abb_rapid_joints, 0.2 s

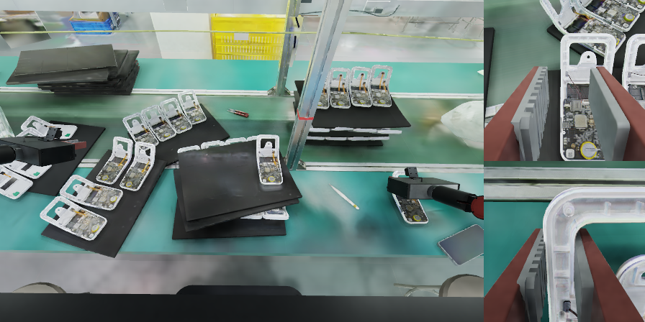R joints 104 -53 -87 -86 40 58 -6, 541 -522 52, 71 0 -70, 0 -100 1, 12. L joints -91 -57 85 -117 -42 65 3, 578 497 171, 74 -24 -63, -27 -96 4, 21. Torso joints 520. Base. Head 0 52. Camera 108 -1 697, 62 0 -79, 1 -100 1
T_ROB_R: MoveAbsJ [104.1,-52.9,-86.5,-86.1,39.9,58.0,-6.4], vmax, fine, tool0;
T_ROB_R: g_MoveTo 11.8;
T_ROB_L: MoveAbsJ [-91.5,-57.1,85.4,-116.7,-41.9,65.0,2.7], vmax, fine, tool0;
T_ROB_L: g_MoveTo 21.0;
Set_torso [520.4];
Set_base [0.0,0.0,0.0];
Set_head [0.0,51.5];

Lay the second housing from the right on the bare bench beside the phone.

T_ROB_R: MoveAbsJ [103.7,-53.4,-86.9,-84.8,39.9,56.3,-7.1], vmax, fine, tool0;
T_ROB_R: g_MoveTo 25.2;
T_ROB_L: g_MoveTo 20.6;
